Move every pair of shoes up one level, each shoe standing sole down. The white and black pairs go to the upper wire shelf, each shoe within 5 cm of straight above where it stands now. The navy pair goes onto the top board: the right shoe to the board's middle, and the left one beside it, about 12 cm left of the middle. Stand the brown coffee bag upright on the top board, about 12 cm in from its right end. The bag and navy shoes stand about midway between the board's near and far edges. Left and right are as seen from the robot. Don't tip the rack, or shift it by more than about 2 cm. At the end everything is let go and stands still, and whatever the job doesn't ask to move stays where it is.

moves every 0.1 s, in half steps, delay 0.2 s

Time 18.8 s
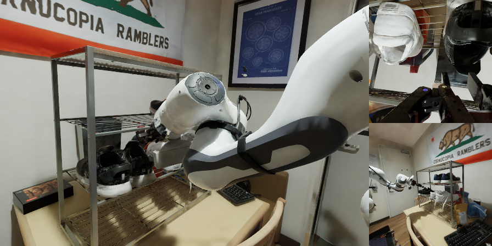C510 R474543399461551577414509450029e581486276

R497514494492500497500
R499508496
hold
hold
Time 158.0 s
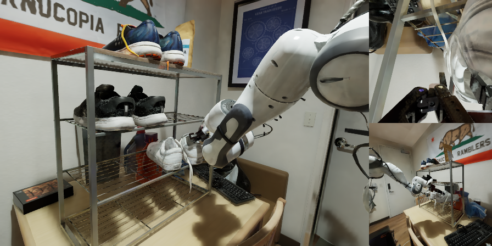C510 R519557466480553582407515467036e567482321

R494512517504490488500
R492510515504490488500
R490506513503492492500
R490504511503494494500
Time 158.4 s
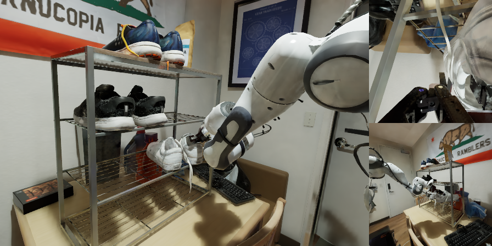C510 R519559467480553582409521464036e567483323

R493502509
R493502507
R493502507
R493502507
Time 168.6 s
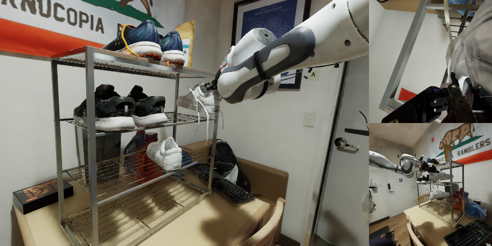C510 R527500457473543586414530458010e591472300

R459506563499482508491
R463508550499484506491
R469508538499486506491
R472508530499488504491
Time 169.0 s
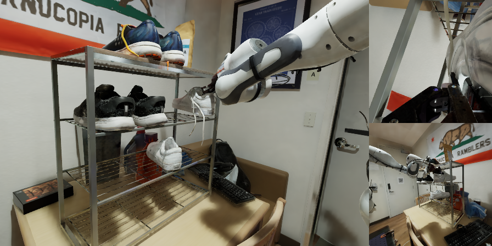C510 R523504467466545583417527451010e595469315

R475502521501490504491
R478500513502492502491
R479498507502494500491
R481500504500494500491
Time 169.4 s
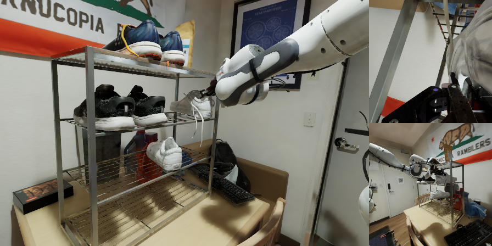C510 R522508471463547580419525448010e598469322

R482498502
R486500500500496498491
R486504500497496496491
R486502500
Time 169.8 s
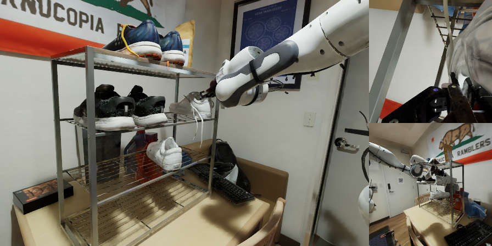C510 R521510472462547579419525446010e599469324

R488500500
R488496500
R488496500
R488496500
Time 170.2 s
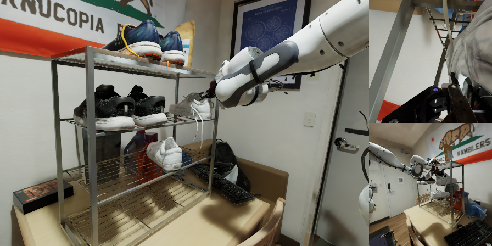C510 R521511472462548579420525446010e599469325

R488496500
R490496501
R492496501
R496496499
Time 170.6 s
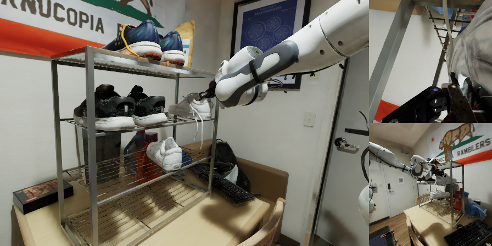C510 R520510472462549578421526445010e599469325

hold
hold
hold
hold
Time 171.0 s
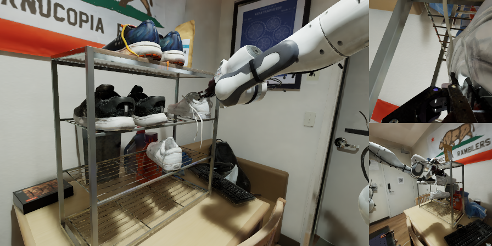C510 R519510472461549578421526444010e599469326

hold
hold
hold
R500500498500500500519
R500500498498500498519
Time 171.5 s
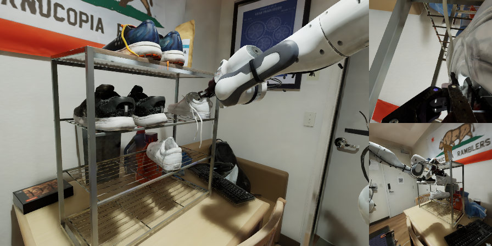C510 R519510472461549578421525445010e599469326

R500500498498500498518
R504506499496502497509
R506514497
R506516497
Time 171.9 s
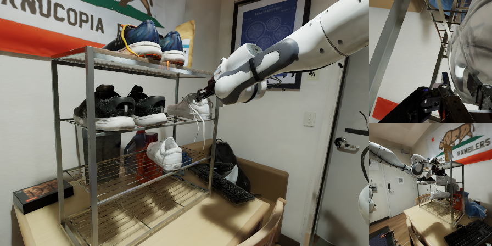C510 R518508472461549578421525445029e599469325

R506512497
R504508499
R502506498
R502504498
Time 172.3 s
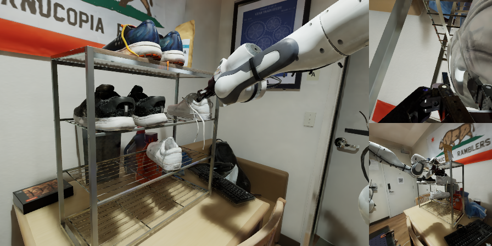C510 R519509472462550577421525444029e599469325

R502504498
R502504498
hold
hold
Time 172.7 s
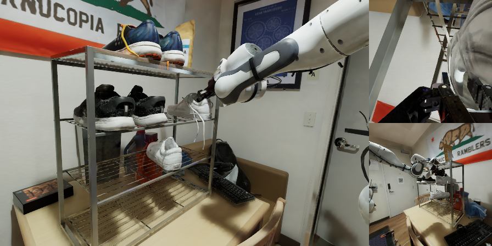C510 R519510472462551577421525445029e599469325

hold
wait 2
R503488490
R507478481
R510468467
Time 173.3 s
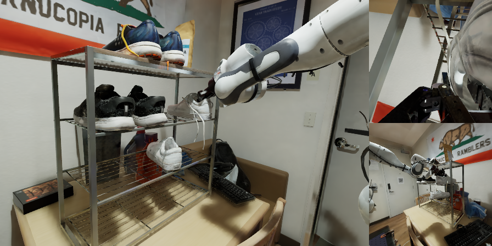C510 R520510472462551577420525445029e599469324

R512466457
R515462446
R521460436
R520462424
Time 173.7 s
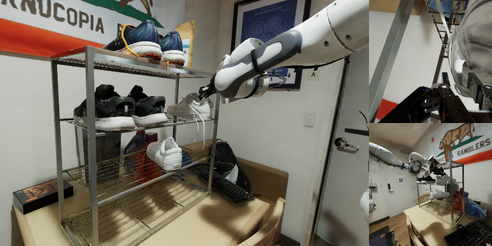C510 R521505468462550578419523446029e599468319

R520464412501500496500
R516476427
R504494422500502498508
R493508416500504500508
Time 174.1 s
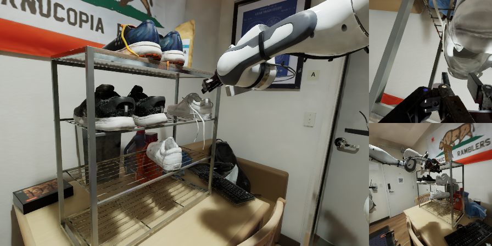C510 R523498459462549578419523446029e599469308

R488516426498506500506
R484532423498508500500
R482548421496510501500
R483556429496510501500
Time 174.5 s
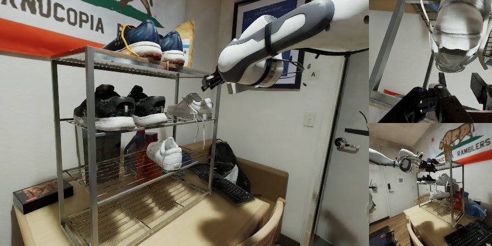C510 R522496448463548579418523448037e598471296

R485570435494510501500
R485578444494510499500
R484586451494510499500
R483592459494508501500
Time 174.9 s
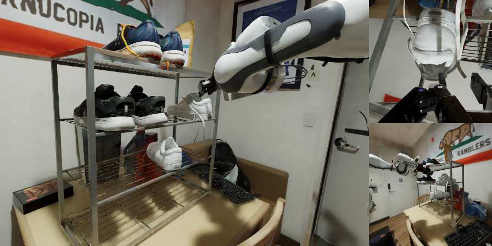C510 R519503437466549580415521451037e595475286

R482594469494508501500
R481592477496508501500
R476590485496508503500
R471590490496508503500
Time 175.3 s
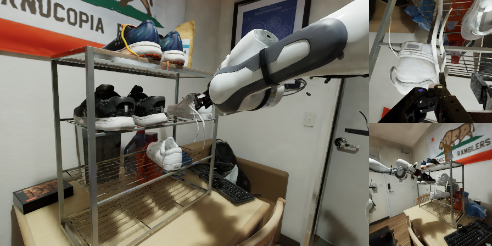C510 R516516429469553578414518453037e592479281

R469588494495506505500
R464582501497506506500
R461572507497504508500
R458562509499502508500
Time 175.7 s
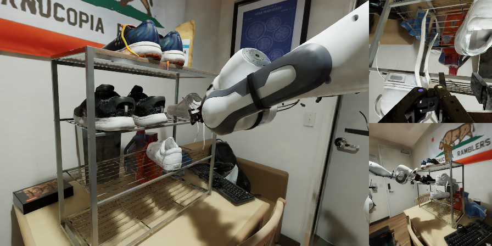C510 R512530426471556577412516456037e587481280

R460550511499500508500
R462540513497498510500
R462530513497498510500
R462522515497496510500
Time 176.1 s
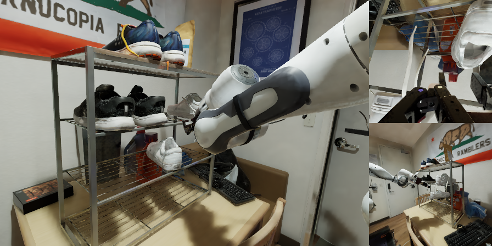C510 R509539426473556578410514458037e582482282

R460518513497496510500
R460514513497496510500
R460514513497496510500
R460512513499494510500
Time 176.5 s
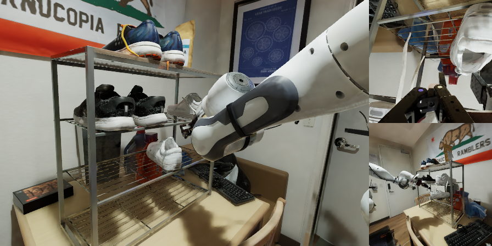C510 R507543427473556578410513459037e579483284

R464510511499494510500
R469506508497494510500
R471502506497494508500
R471500504497494508500
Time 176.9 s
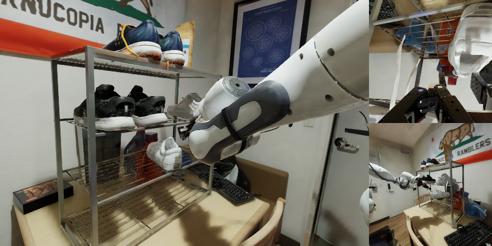C510 R505545428472556578409512460037e578483286

R473498504497494508500
R473500504497496508500
R479500505497496506500
R485500504
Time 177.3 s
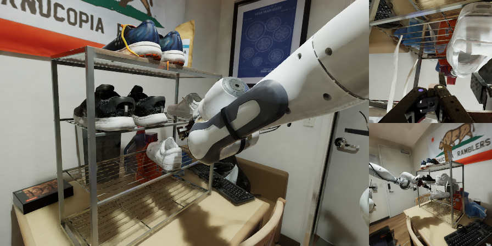C510 R504545428471556578409510459037e578482287

R492500503
hold
hold
hold
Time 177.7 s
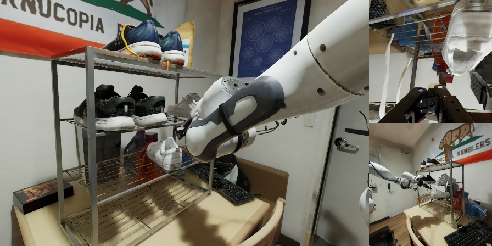C510 R501545429469556577410507458037e578481290

hold
hold
R504500499
R504500499
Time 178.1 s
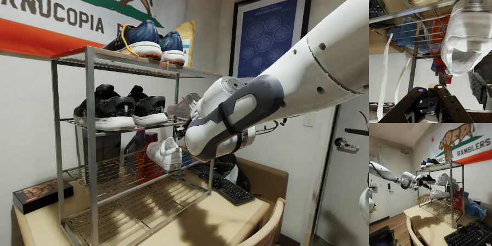C510 R501545429468556576410507457037e578481290

R504500499
R504500499
R504500499
R504500499
R504500499
R504500499
R504500499
R504500499
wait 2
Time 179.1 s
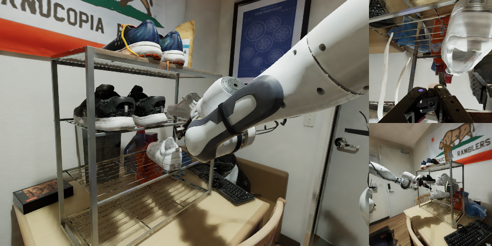C510 R501545429469556577410508457037e578481290

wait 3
R493504507502502502500
R488508517503504504500
R480512526505506507500
R477514535507508507500
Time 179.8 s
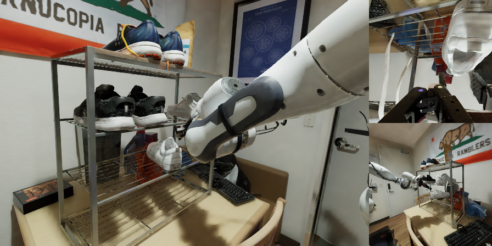C510 R501545429469556577410508457037e577481290

R472510543505508507500
R470504546505506507500
R465502550505504507500
R465502550503504508500
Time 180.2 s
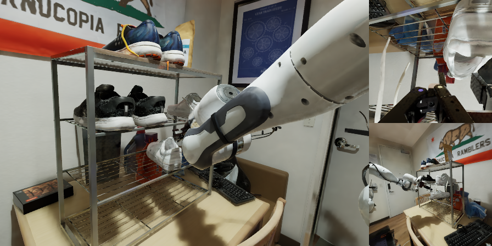C510 R500548432470554579409508460037e573483292

R467506550503502506500
R469510550
R469516548502498502500
R470518546502498500500
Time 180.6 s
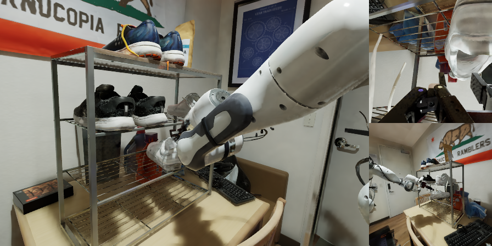C510 R497550438471552580408507462037e568485297

R472520545503494496500
R472520541505492495500
R477512533503494496500
R478512527505492495500
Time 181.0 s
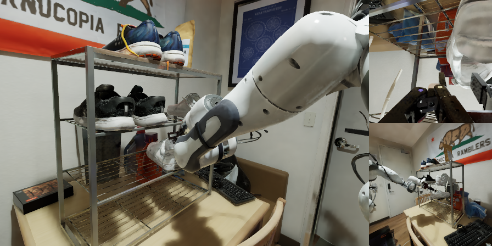C510 R495554443471552580408508462037e564486303

R479510523505490493500
R479506519505490493500
R483506520505490491500
R483506522506490489500
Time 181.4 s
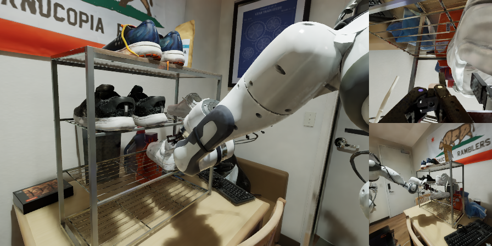C510 R494557446471552580409512460037e562487306

R483504518505490493500
R483504518505490491500
R485504518505490491500
R483504518505490491500
